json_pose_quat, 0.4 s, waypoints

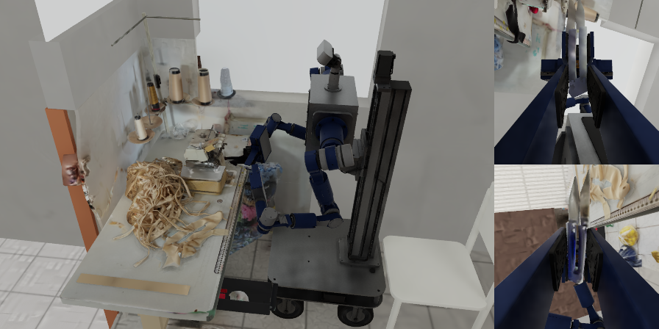R 319 107 187, 29 92 -27, -16 -23 -96, 18. L 287 132 187, 23 -96 18, 16 22 96, 18. Camera 113 1616 1232, 12 -82 -56, -99 -14 0
{"right": {"position": [0.319, 0.107, 0.187], "rotation": [0.603, -0.780, 0.155, -0.064], "gripper": 0.018}, "left": {"position": [0.287, 0.132, 0.187], "rotation": [0.770, 0.623, 0.139, 0.010], "gripper": 0.018}}

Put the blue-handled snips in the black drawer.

{"right": {"position": [0.319, 0.107, 0.189], "rotation": [0.603, -0.780, 0.154, -0.066], "gripper": 0.058}, "left": {"position": [0.287, 0.132, 0.186], "rotation": [0.768, 0.626, 0.136, 0.014], "gripper": 0.000}}
